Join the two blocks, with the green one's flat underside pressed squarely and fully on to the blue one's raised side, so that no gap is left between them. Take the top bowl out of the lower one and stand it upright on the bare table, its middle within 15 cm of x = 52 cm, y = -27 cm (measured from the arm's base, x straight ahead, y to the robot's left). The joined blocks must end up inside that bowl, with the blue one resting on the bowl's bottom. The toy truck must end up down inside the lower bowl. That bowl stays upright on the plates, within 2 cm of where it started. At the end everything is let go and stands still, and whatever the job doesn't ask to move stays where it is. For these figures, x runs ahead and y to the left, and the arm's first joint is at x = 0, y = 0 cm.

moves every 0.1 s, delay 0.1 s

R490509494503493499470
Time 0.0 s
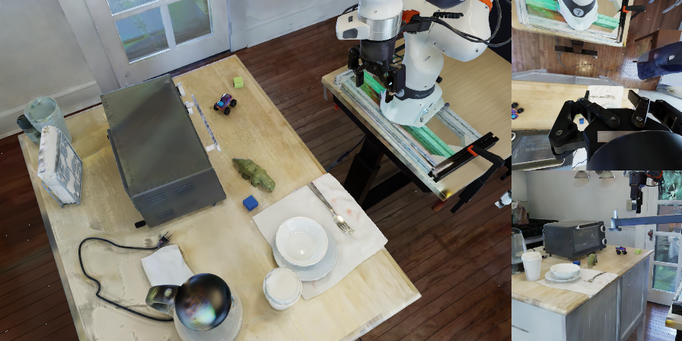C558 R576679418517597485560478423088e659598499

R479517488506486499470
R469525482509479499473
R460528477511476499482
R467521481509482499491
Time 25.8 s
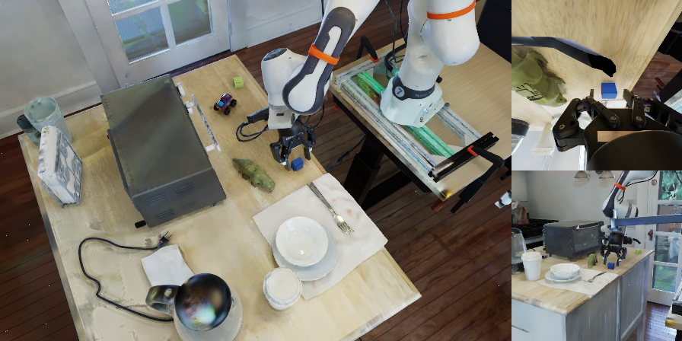C558 R536749412524589462585500553071e588597459

R498498503525501517500
R497498501524501517500
R496498499524501518500
R496498497523501518500
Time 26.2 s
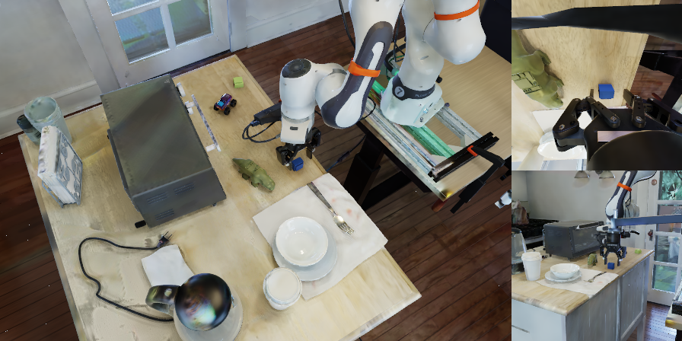C558 R537749413511599488585497553071e594595454

R496498495522501518500
R495499493521501518500
R496500493521501517500
R494501494522501517500
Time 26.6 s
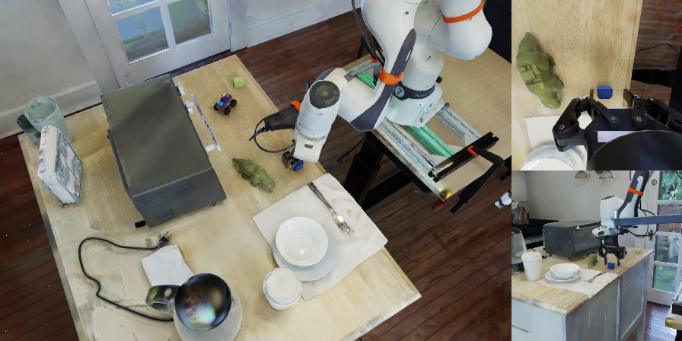C558 R538749414493599515585498553071e599594449

R490502493523500517500
R487503492523500518500
R486505491524500518500
R485506491524499519500
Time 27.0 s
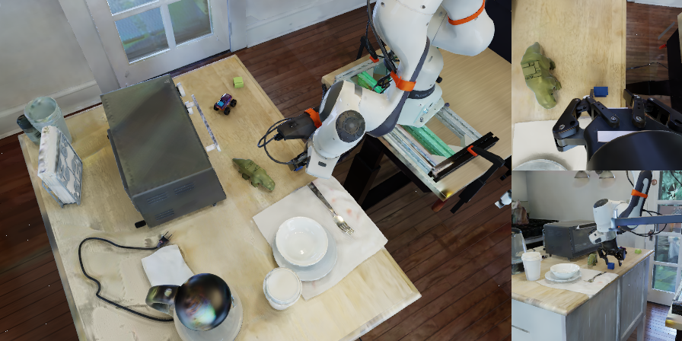C558 R539748415481591537586497552071e602596442

R485506490524499519500
R485507489524498519500
R484507488517498515500
R484507487510498511500
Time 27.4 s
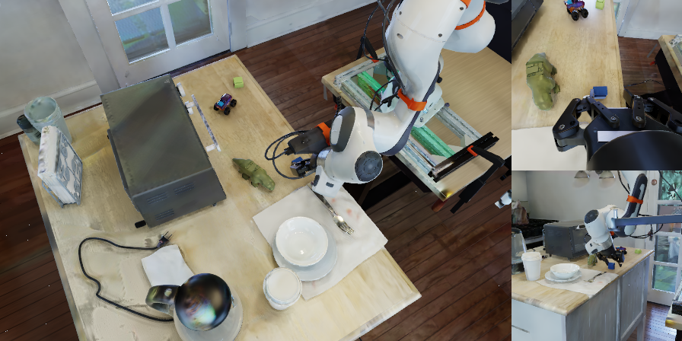C558 R540747416471578556586496551071e604600432

R484505489504498508500
R484503491502498507500
R486501491501497506500
R488501491501497505500
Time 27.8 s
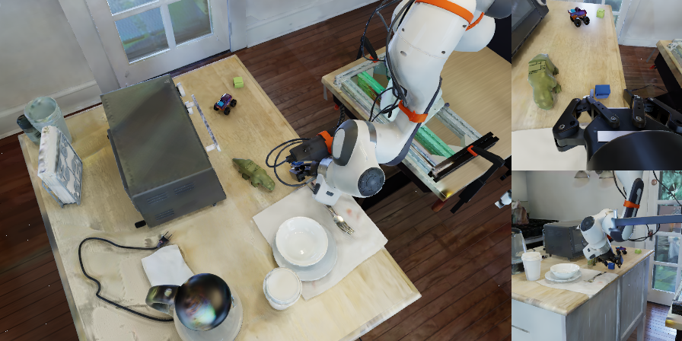C558 R538749415467571562586497550071e604604426

R492502492500498504500
R496503494500499503500
R498502496
R499501498
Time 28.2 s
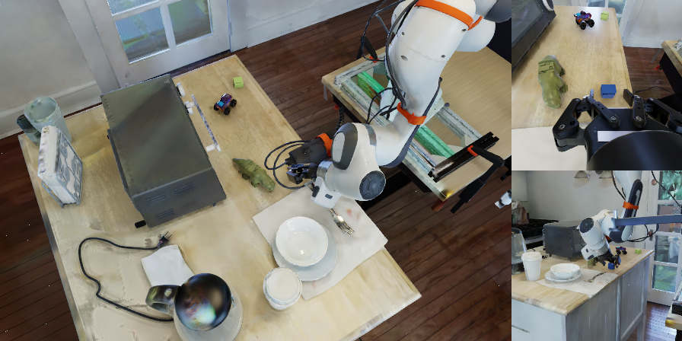C558 R536749413463570561585500552071e604605425

hold
hold
hold
hold
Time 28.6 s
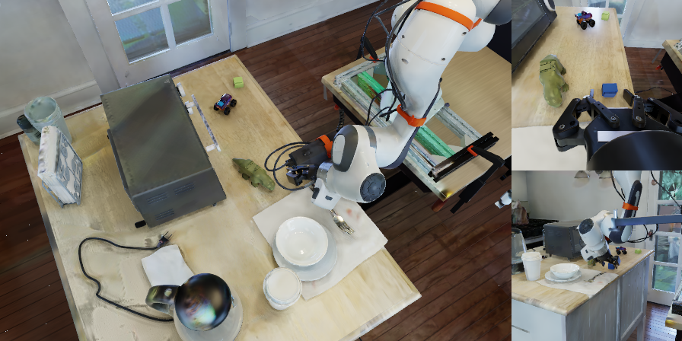C558 R535749413462569561585500552071e604605424

hold
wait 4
R502499500500500499460
R502499500500500499460
R502499500500500499460
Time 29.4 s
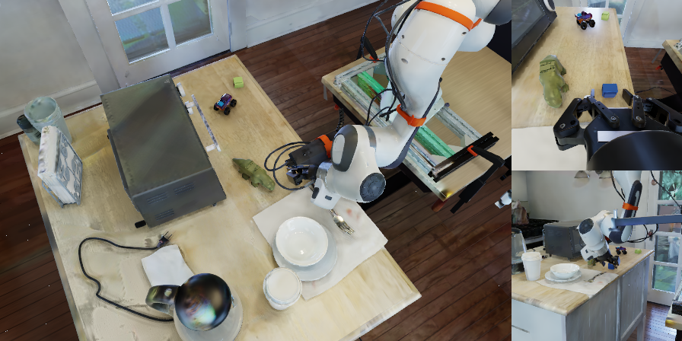C558 R535749413462569561585500552067e604605424

R502499500500500499460
R502499500500500499460
R502499500500500499460
R502500501500500499469
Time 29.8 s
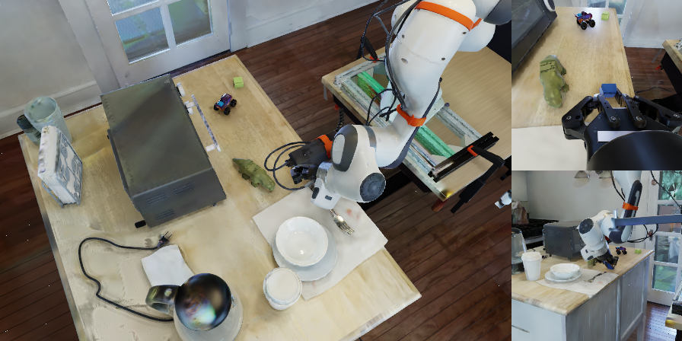C558 R535749413462569561585500552032e604605424

R502500501500500499469
R502500501500500500469
R502500501
R502500501
hold
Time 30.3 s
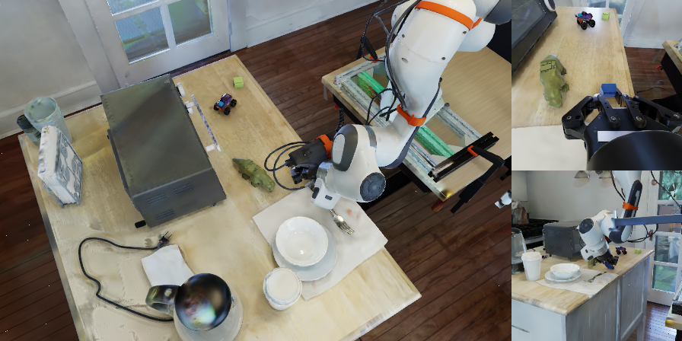C558 R535749413462569561585500552031e604605424

hold
R501495500493500496490
R501489499486500491490
R500486499479500487490
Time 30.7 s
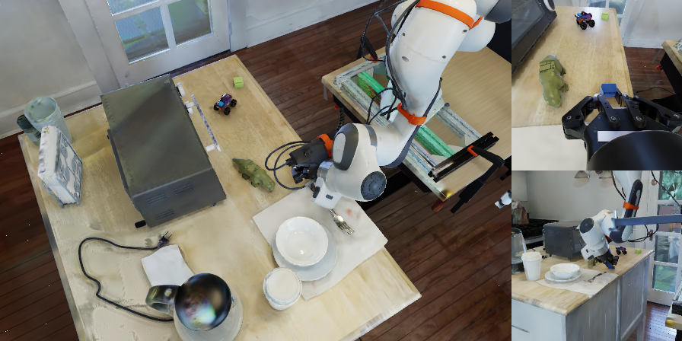C558 R536749413463571560585500553031e604604426

R499484501475501485490
R500485502474501484490
R501488502473501484490
R502492500473500485490
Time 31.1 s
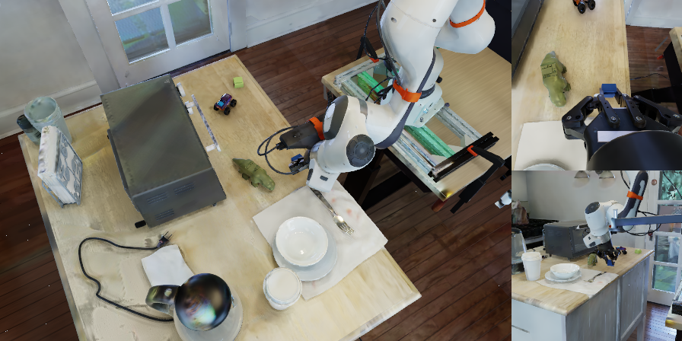C558 R535744413475586544585499552031e603597438

R502495499474500486490
R501498499474500486490
R500499498474500486490
R498500498474500487490
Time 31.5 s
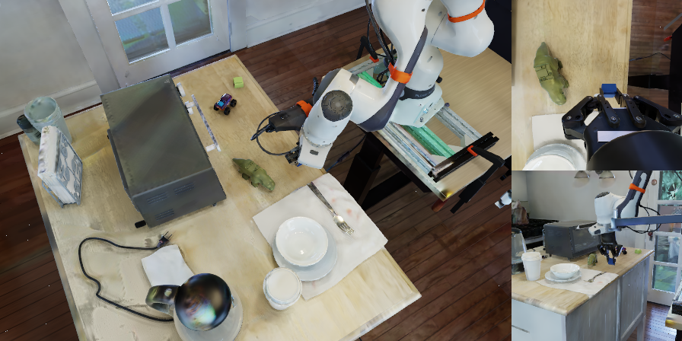C558 R537743413491597521586497552031e603593449

R495500499475500489490
R493500499475499490490
R492500500475500490490
R491500501476500490490
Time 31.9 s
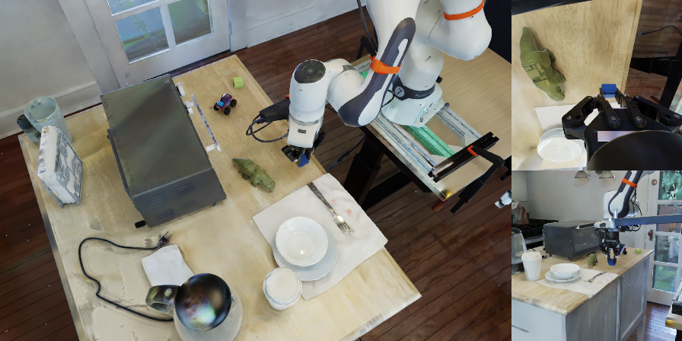C558 R538743412505600498586496552031e603592454

R492500502477500489490
R491501499477500488490
R489502497476500487490
R487509497476500487490
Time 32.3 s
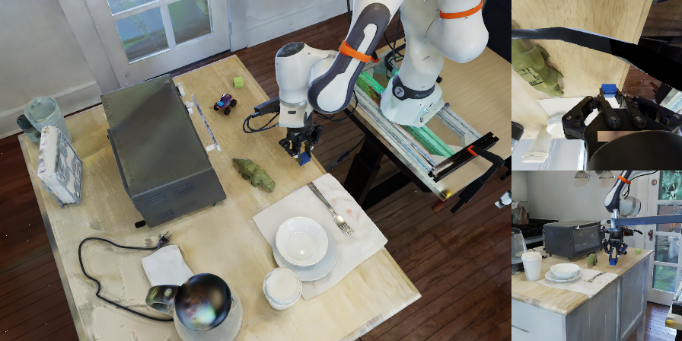C558 R540742413519594471585499552031e599592457

R486515497477501487490
R485517498484501491490
R485519498488501493490
R487519496490501495490
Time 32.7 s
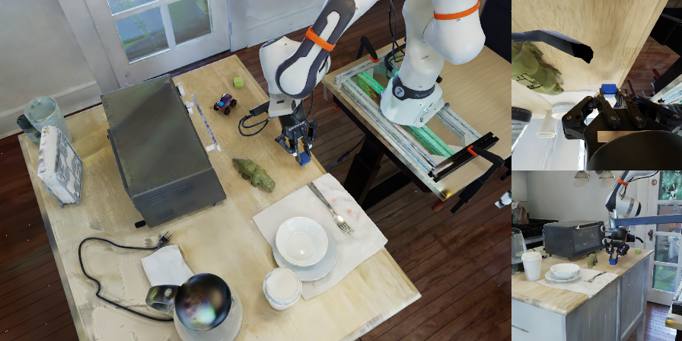C558 R539742413530583453585499553031e592595459

R488518495490501495490
R488518497490501495490
R488519499490501494490
R487517500492502496490
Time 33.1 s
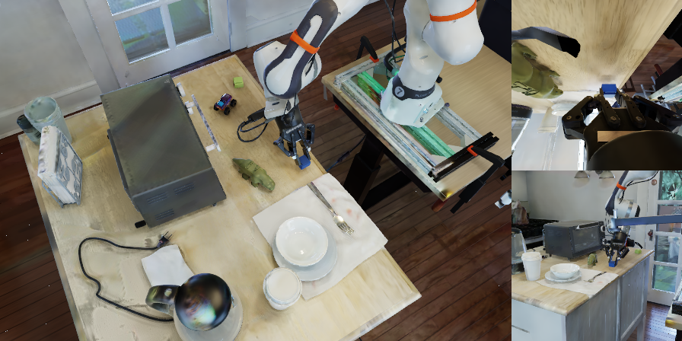C558 R540745412535576446584499554031e586598458

R487515501495502497490
R487512500497502499490
R488509499
R489508499
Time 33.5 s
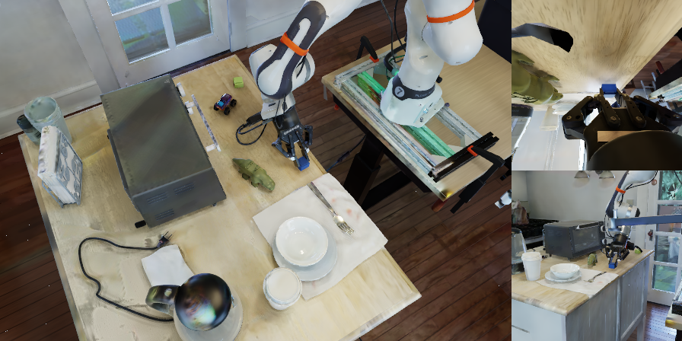C558 R539747412537573442584499554031e582601459

R490508500
R491508502
R494507502
R497504501
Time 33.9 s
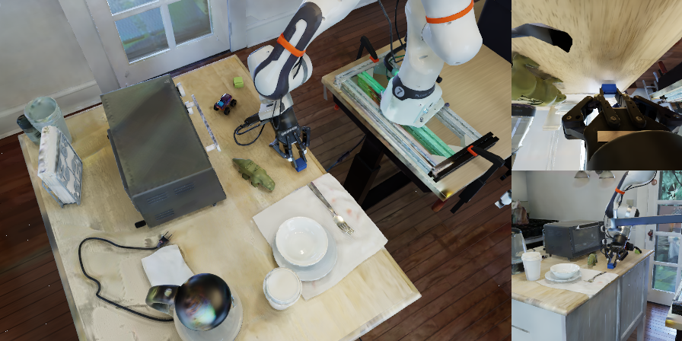C558 R537748412536572441585500553031e580602459

hold
hold
R501498499
R501498500
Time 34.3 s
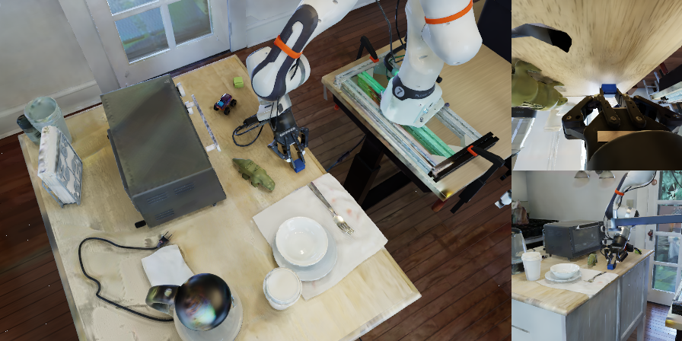C558 R536750412536572441585500552031e579603458

R501498500
R501498501
R501498501
R501498501
R501498501
R501498501
R501498501500500500524
R501498501500500500524
R501498501500500500524
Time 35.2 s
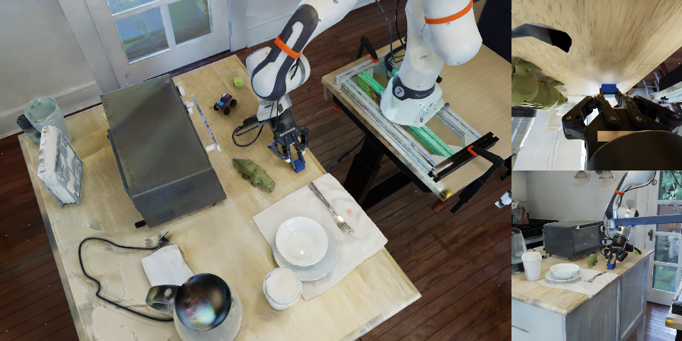C558 R536749412536572441585500552035e579603458

R501498501500500500515
R502499501500500499507
R502499501
R500490504508500504500
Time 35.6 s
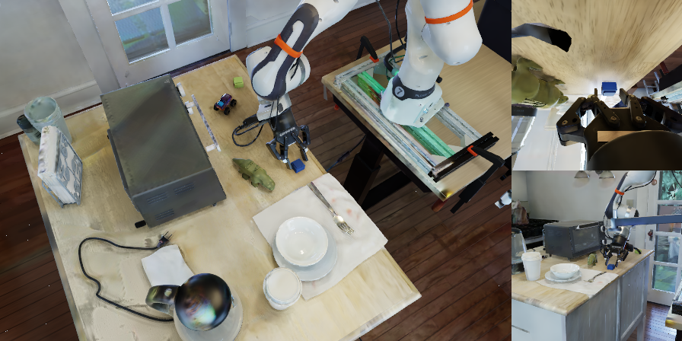C558 R536749412536571440585500552054e580602459

R498480506515501508500
R496470505520504512500
R497463501523506514500
R499464494520512513500
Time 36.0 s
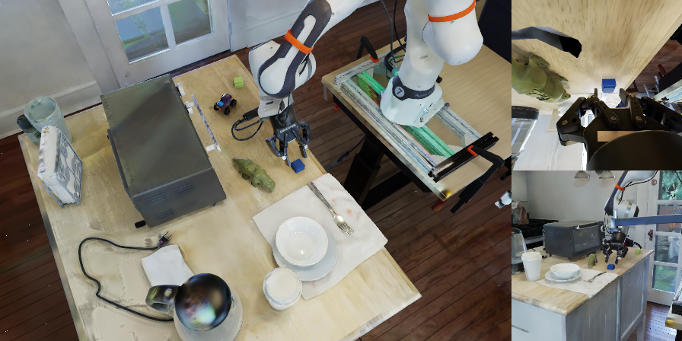C558 R535744413531579448586500550054e586598459

R500469489516518512500
R500478485513522510500
R499486482511524509500
R497492476510526508500
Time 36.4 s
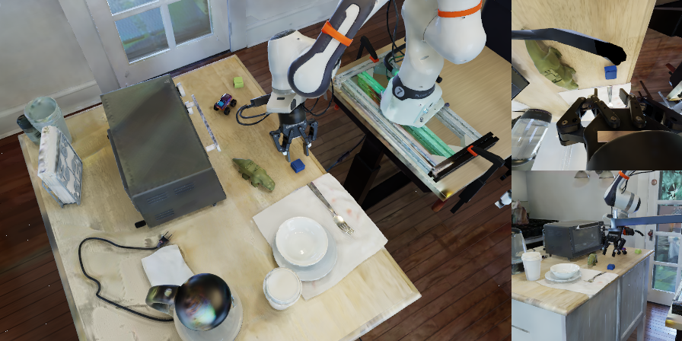C558 R534735409516588456593502538054e600591460

R495495472509526507500
R494497469508527507500
R493498468508527507500
R493498468508527507500
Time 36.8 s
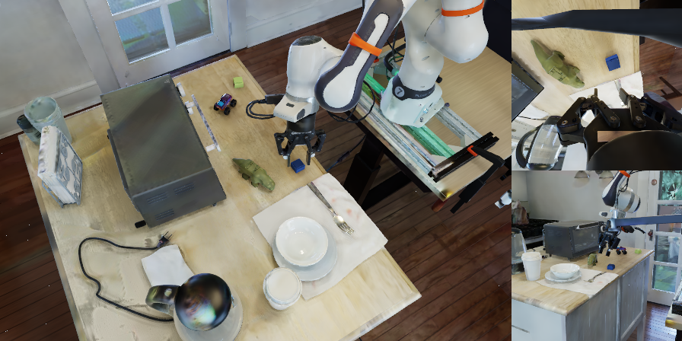C558 R533733401499593463599505510054e606590458

R493499469509525506500
R493501476507518505500
R492502478506516505500
R491504483504513504500
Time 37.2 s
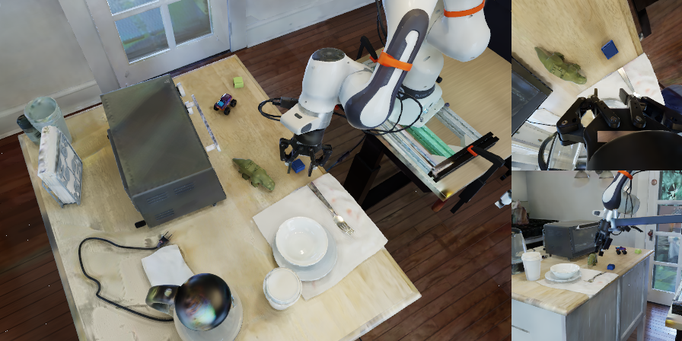C558 R533731393488595472599509487054e608590455

R490504481505514504500
R491504482504512504500
R491503475505516504500
R490502470506519504500
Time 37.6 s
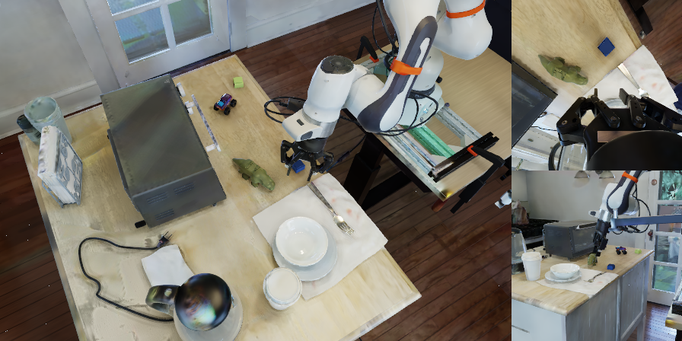C558 R533731391483596480596511474054e608590454

R490502471505516504500
R490503469506518503500
R488503468508520502500
R487503465509523502500
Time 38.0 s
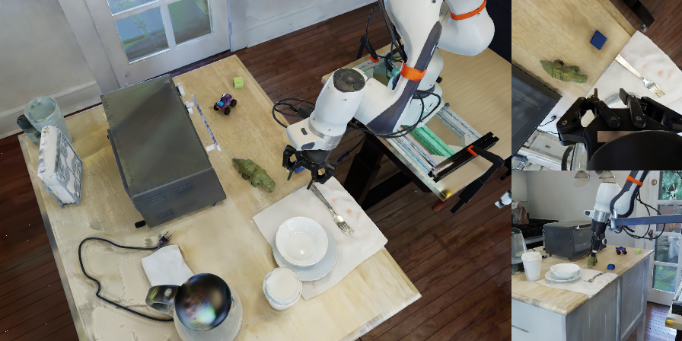C558 R533730385479597488589514457054e608591450

R486502463510524503500
R486503462511524503500
R485503462512524503500
R485504463512524503500
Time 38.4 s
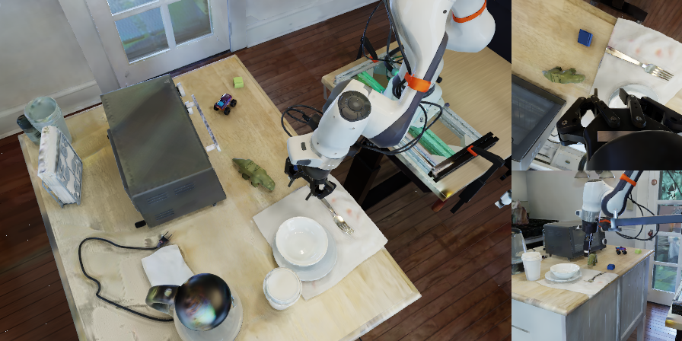C558 R532729377479598502576517437054e608593443

R484504462512524503500
R486505470509517503500
R487506470508515503500
R490507473507515502500
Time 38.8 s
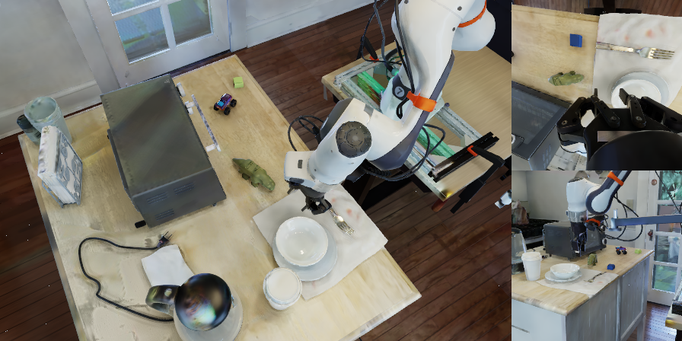C558 R530728371480597516561525424054e607598434

R491506473507515501500e492524467
R493506476505511501500
R494506476504509501500
R496507478504509501500
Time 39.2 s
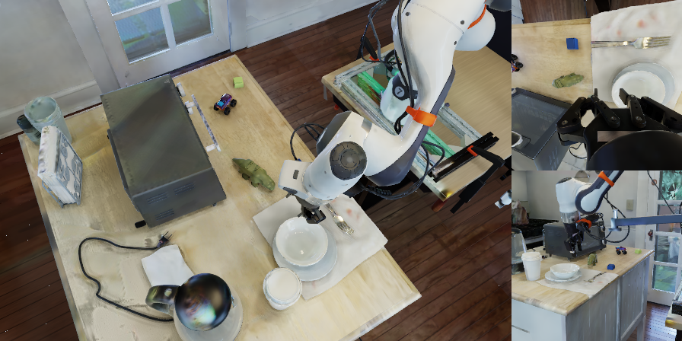C558 R529728367483596523551529419054e606601429

R496507478504509501500
R497507477504509500500
R497508476504509500500
R497508478503508500500
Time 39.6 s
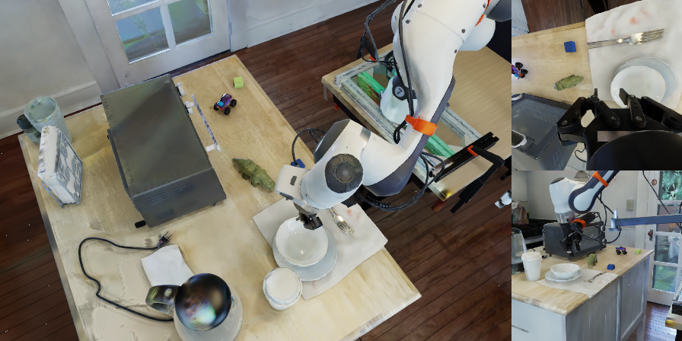C558 R528727365485595528543532415054e605604425

R497509481502505501500
R498509484502503501500
R499509487
R500508487
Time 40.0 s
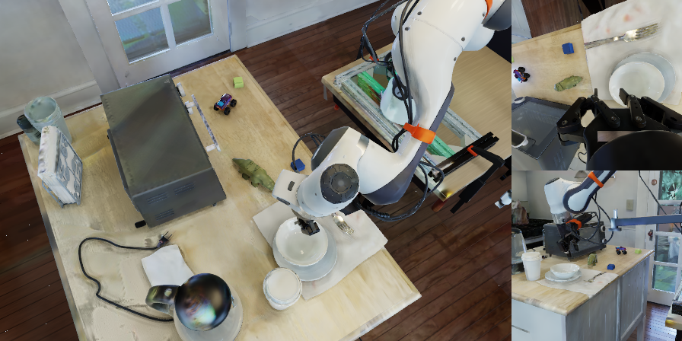C558 R528728363487594531538533414054e604607422

R500507487
R500507489
R500505493
R499503497
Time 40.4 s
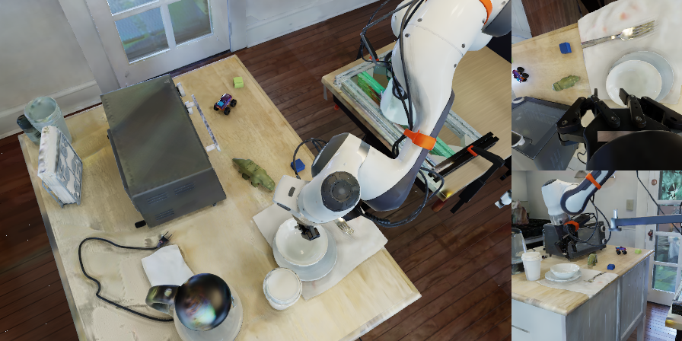C558 R528729360487594532537534414054e604609420

hold
hold
R500498501
R500498502
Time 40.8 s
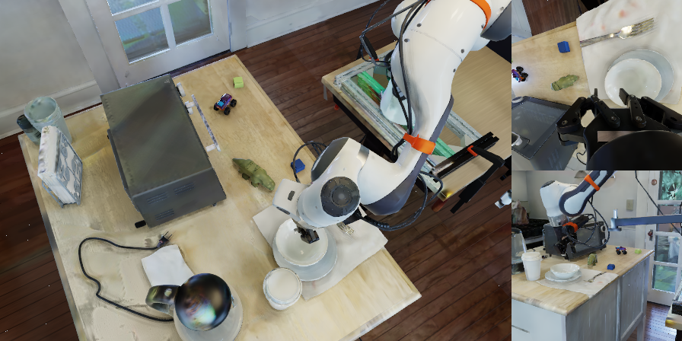C558 R527730359486594532537535414054e604610419

R501498502
R501499501
R502499501
R502499501
R502499501
R502499501
R502511504499499500481
R502520507499499500481
R502525508499499500484
R499528505499499500493
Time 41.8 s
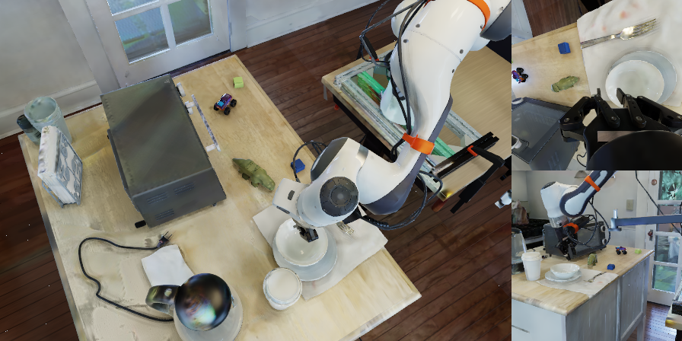C558 R528732361487594533537535414039e603610419

R497528502
R496526500
R495523499
R496519498
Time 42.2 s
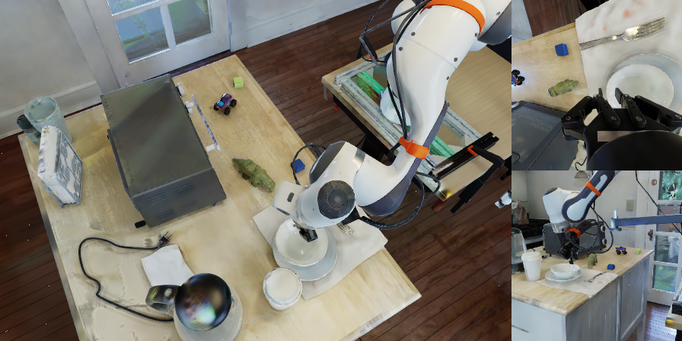C558 R529738363488593534537536414035e603611418

R496517497497499502500
R496516497497500502500
R496517497
R496517497
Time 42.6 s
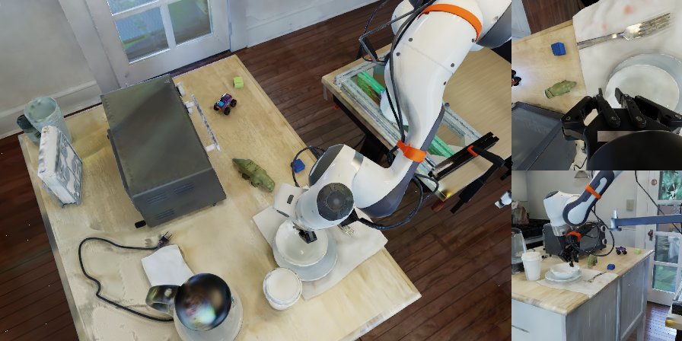C558 R529741363488594533537535414035e602612417

R495516497
R495513497
R495511496
R496509496
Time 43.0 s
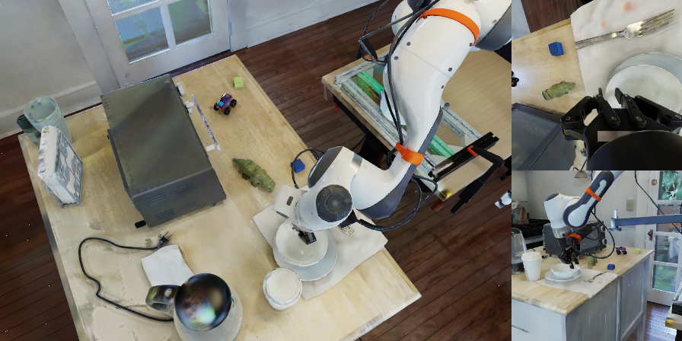C558 R529743363488594533537535414035e602613416

R496508496
R496508496
R496508496
R497507497
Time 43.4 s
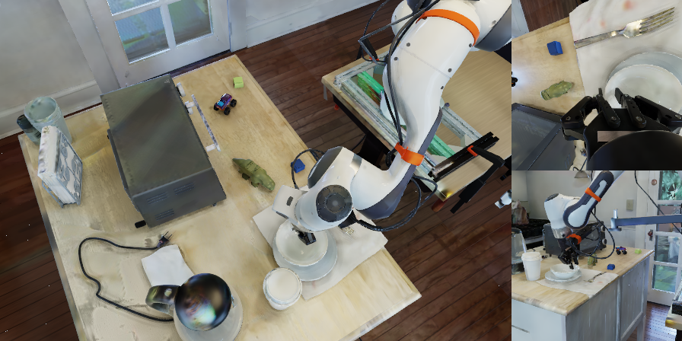C558 R529743363487594532537535414035e602614416

R498505499
R499502500
hold
hold
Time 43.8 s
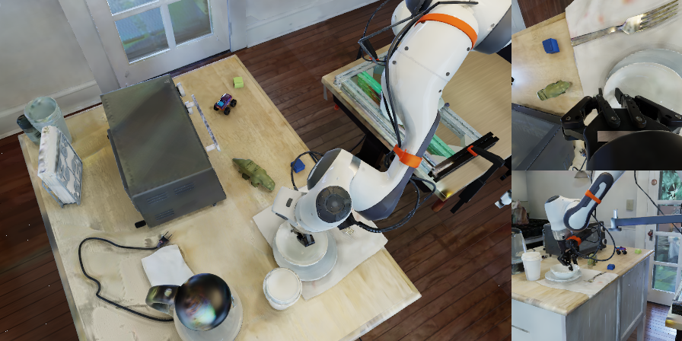C558 R528745362487594531537534413035e601614415

hold
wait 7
R500499500500499500465
R500499500500499500465
R500499500500499500468
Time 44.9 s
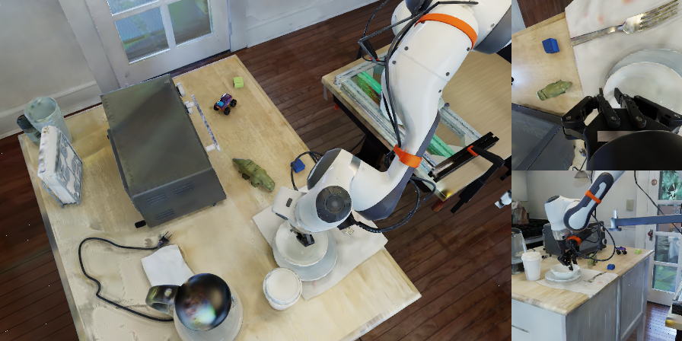C558 R528745362487594531537534413028e601614415

R500499501501499500476
R501502502501499499479
R501504503502499499479
R501504503502499499480
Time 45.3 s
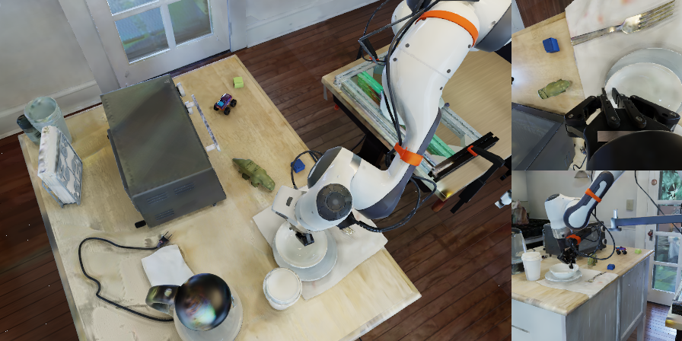C558 R528744362486594530537533413020e602614416

R501504503
R501504503
R501504503
R501504502
R500499502498500498490
R499493501495500497490
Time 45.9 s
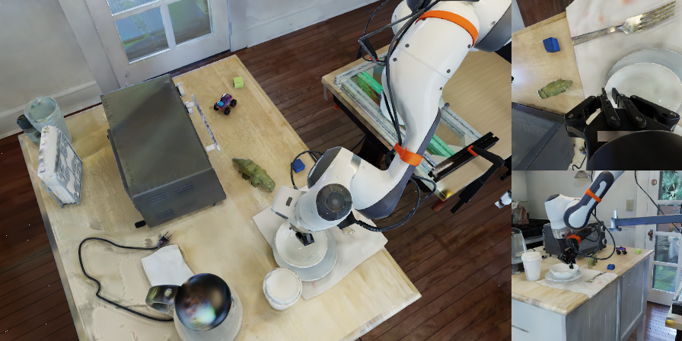C558 R528744362486594530537533413020e601614416

R498490500490501495490
R497486498485501493490
R497483498481501493490
R496482498479501493481
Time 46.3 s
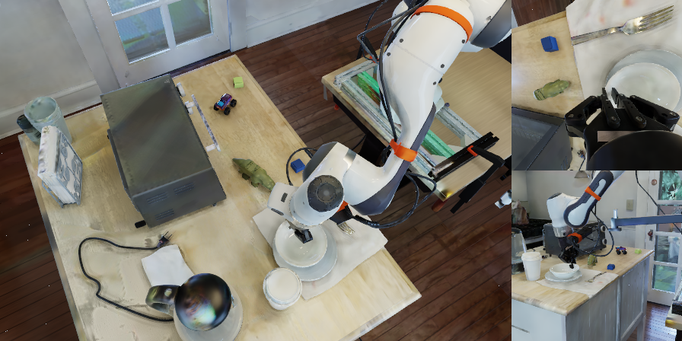C558 R527744362492597525540526412018e600612418

R497481498478502494483
R497481497478502494485
R498481497478502494486
R498480497478501494488
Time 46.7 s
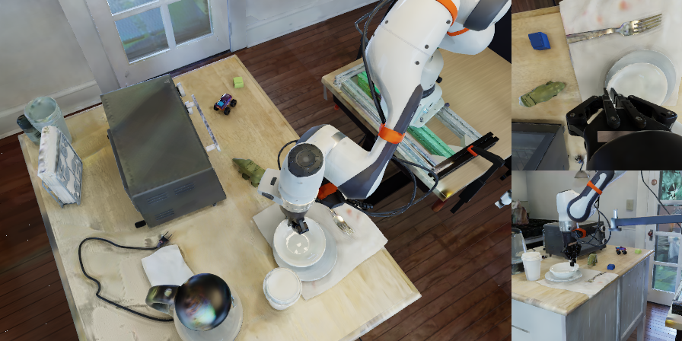C558 R527742362501600507540506409012e596608425

R497479497478501495489
R497477497477502495490
R497475498477502495491
R497473499477502494491
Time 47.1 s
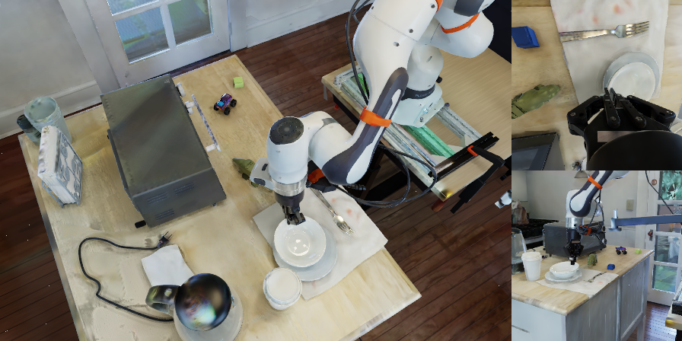C558 R527741362510599487539484410008e592606432

R496470500476502494493
R495468501475502494493
R496465502475502494495
R497463502475502493495
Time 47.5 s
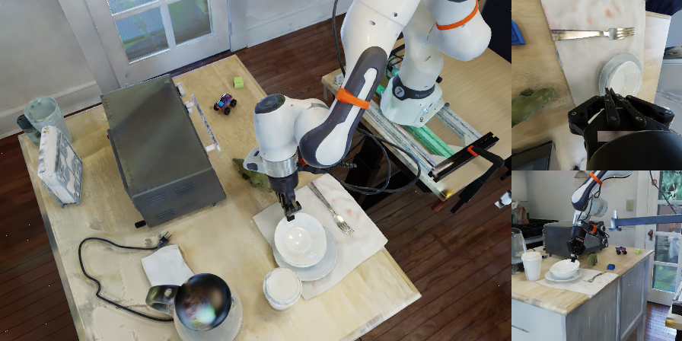C558 R527737363519592465536460416004e588604439

R497462502475502493500
R497462502475502492500
R496467501482502495500
R496474500489502498497
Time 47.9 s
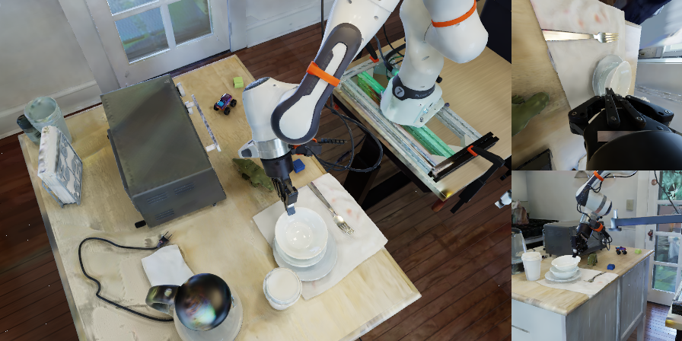C558 R527732364527579444530438427003e586602445

R497478498494502501497
R499480495497502501497
R498481496497502501497
R497481498498502501497
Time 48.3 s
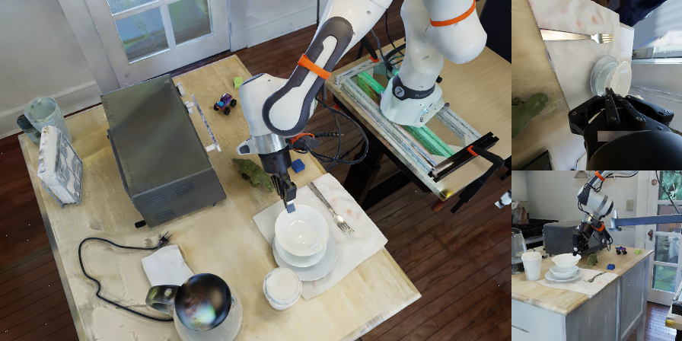C558 R527730364529575440530434431003e585602447

R496484500498502501497
R498489501
R499494502
R500499502
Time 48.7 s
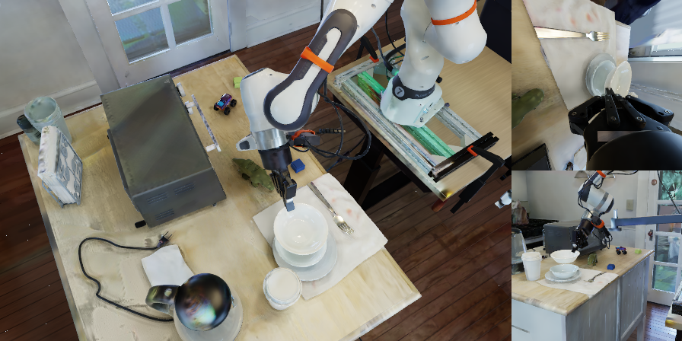C558 R526726363527574438530433432003e587601448

R500502501
R499503500
R499503499
R498502499
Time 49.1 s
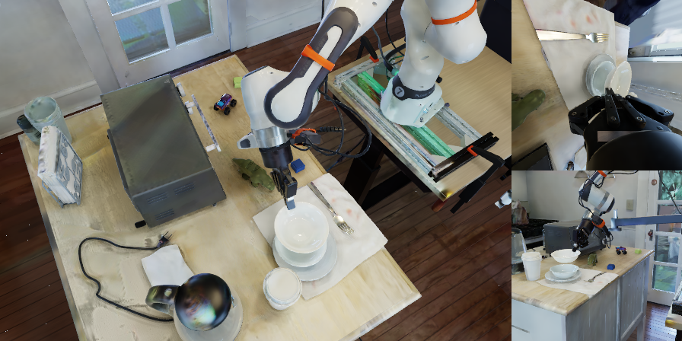C558 R526725364527574438529433432003e587600449

R498502499
R498502499
R498502499
R498502498
R499502498
R499502498
R498501498
R498500498
R498500498
hold
